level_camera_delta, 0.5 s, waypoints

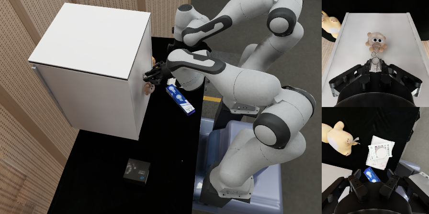R 106 1117 1020, -3 100 -6, 100 4 6, 85. L -63 962 755, -80 58 16, -20 0 -98, 26. Camera 1317, 0 85 52, 100 0 0

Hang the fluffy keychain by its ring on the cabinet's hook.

R500500500500500500501 L498501495499499500524
